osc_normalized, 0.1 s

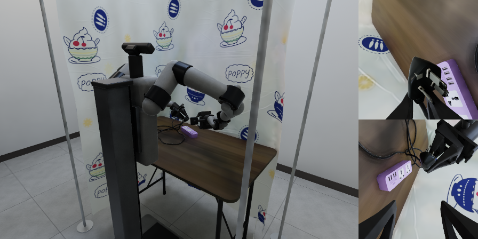R 384 -70 170, 34 87 -36, 24 29 93, 51. L 440 60 140, 28 -72 -63, -38 52 -76, 16. Camera -645 -751 628, 73 59 -34, 63 -78 0

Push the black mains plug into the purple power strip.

[0.018, 0.035, -0.004, 0.052, -0.047, 0.038, -0.16, 0.010, -0.012, 0.012, -0.047, -0.056, -0.089, 1.00]
